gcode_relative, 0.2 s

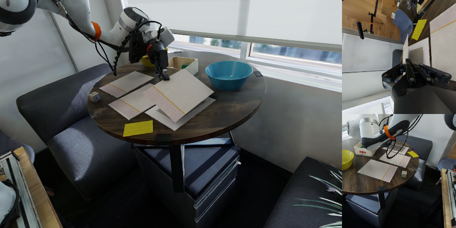R 609 -123 97, -45 -81 -37, -2 42 -91, 3. Camera 232 -584 382, 51 62 -60, 71 -69 -11

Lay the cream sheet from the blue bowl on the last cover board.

G91 G1 X1.1 Y-0.3 Z-5.5 A0.2 B0.1 C0.2 S0.4
